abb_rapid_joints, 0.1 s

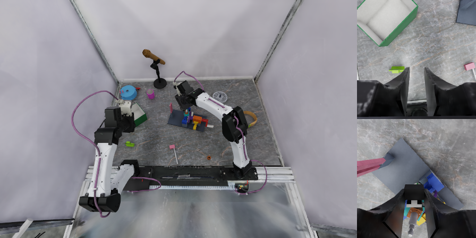R joints 39 120 104 -39 3 8, 401 18 130, 47 32 -82, 52 -85 -4, 30. L joints 0 46 58 -56 4 4, 216 294 236, 71 -7 -70, -10 -99 -1, 22. Camera -173 0 971, 50 5 -87, 1 -100 -5
T_ROB_R: MoveAbsJ [38.7,119.7,103.5,-38.9,3.3,7.7], vmax, fine, tool0;
T_ROB_R: g_MoveTo 30.0;
T_ROB_L: MoveAbsJ [-0.1,46.3,58.0,-56.4,3.5,4.2], vmax, fine, tool0;
T_ROB_L: g_MoveTo 22.0;

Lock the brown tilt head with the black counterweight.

T_ROB_R: MoveAbsJ [39.7,123.4,105.2,-44.3,10.9,18.6], vmax, fine, tool0;
T_ROB_R: g_MoveTo 0.0;
T_ROB_L: g_MoveTo 22.2;
